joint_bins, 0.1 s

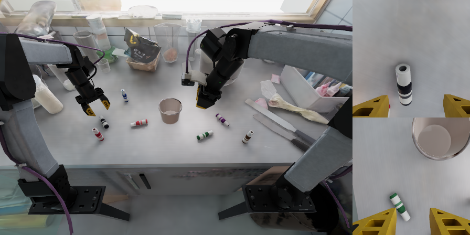R joints 34 100 88 -65 -19 -46, 282 -89 169, 1 39 -92, 99 -12 -4, 28. L joints 3 119 89 -71 11 -34, 342 329 52, -19 -20 -96, 62 -78 4, 47. Camera -87 -1 546, 62 -1 -79, -1 -100 1

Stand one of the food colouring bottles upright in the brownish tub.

115 131 114 129 120 96 111 130 138 134 126 129 130 113
